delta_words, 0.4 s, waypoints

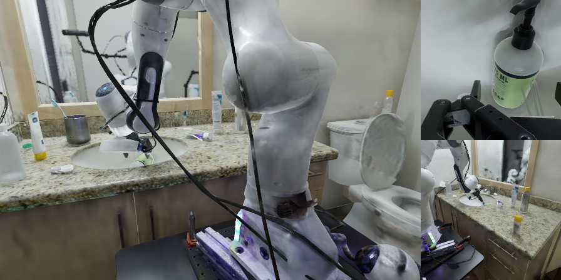R -301 364 920, 7 86 50, -99 1 11, 88. Camera 306, 0 30 95, 100 0 0

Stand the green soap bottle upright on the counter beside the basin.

R left 4 down 54 away 39 tipnear 3 ccw 1 tipleft 1
